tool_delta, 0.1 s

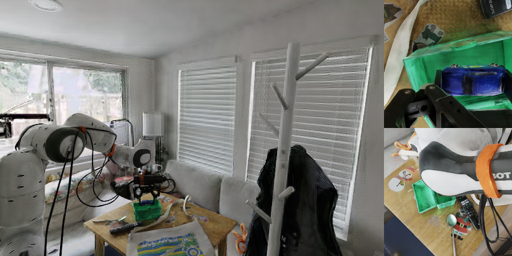R -222 548 1040, 0 100 -2, -98 0 -18, 68. Camera 618, 0 13 99, 100 -3 0

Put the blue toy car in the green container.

R497503497499499500460
